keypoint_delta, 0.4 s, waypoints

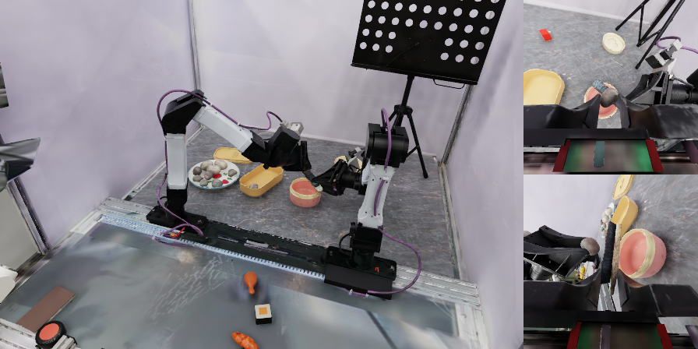R 195 713 1015, -79 18 58, 37 90 23, 32. L 150 665 1049, 59 36 72, 81 -29 -51, 35. Camera 817, 0 56 83, 100 0 0

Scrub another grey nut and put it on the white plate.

R500500500512529507488471493 L501507496473512516530491480
